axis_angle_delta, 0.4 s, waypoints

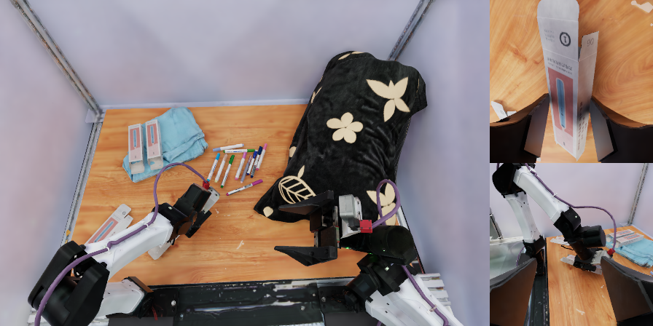R 127 -69 335, 15 96 24, 99 -15 -2, 81. L 242 208 36, 44 6 -89, -60 -72 -35, 54. Camera -34 21 902, 49 -2 -87, -2 -100 1

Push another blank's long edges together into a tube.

right position: 0.0 0.0 0.0; rotation: 0.55 -0.78 -0.30 0.1; gripper: 8.2
left position: -0.1 0.4 -0.9; rotation: 0.92 -0.30 0.25 1.7; gripper: 5.3
